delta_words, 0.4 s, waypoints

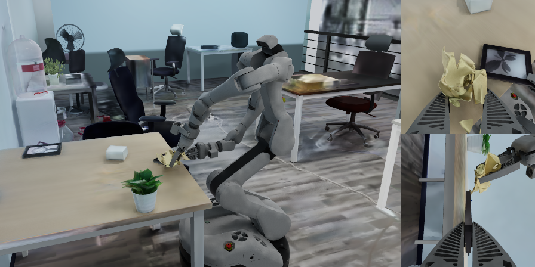R -112 839 1919, -85 0 -52, 0 -100 0, 15. L -137 793 1734, -41 90 15, 34 0 94, 80. Base. Camera 846, 0 34 94, 100 0 0

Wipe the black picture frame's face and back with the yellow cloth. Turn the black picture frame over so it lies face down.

R left 3 up 20 near 1 tipnear 1 tipright 1 close 15 L right 9 down 10 near 46 cw 1 close 3 B500500500
